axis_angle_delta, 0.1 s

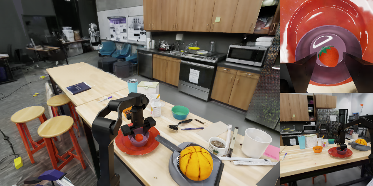R 302 121 44, 4 2 -100, 93 -36 3, 56. Camera -121 -329 613, 63 64 -44, 70 -71 -4

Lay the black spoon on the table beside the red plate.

position: 0.0 -0.1 3.9; rotation: 0.41 -0.85 -0.32 1.3; gripper: 5.6
